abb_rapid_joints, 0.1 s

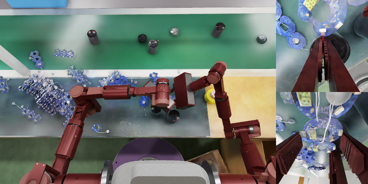R joints 139 -79 -110 -96 63 117 138, 406 -92 98, -1 50 -86, -100 -2 0, 52. L joints 13 100 -12 -86 -76 103 -49, 374 -26 93, -1 1 -100, -70 -71 0, 2. Camera 76 56 1126, 33 1 -94, 0 -100 -2
T_ROB_R: MoveAbsJ [138.6,-78.9,-109.9,-96.3,62.6,117.4,137.8], vmax, fine, tool0;
T_ROB_R: g_MoveTo 51.9;
T_ROB_L: MoveAbsJ [13.1,99.9,-11.6,-86.0,-76.0,103.2,-48.6], vmax, fine, tool0;
T_ROB_L: g_MoveTo 1.6;

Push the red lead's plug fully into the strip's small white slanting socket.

T_ROB_R: MoveAbsJ [139.3,-77.7,-111.5,-96.6,64.6,116.1,139.1], vmax, fine, tool0;
T_ROB_R: g_MoveTo 10.3;
T_ROB_L: MoveAbsJ [12.3,99.7,-10.8,-85.9,-76.8,102.1,-48.5], vmax, fine, tool0;
T_ROB_L: g_MoveTo 0.0;
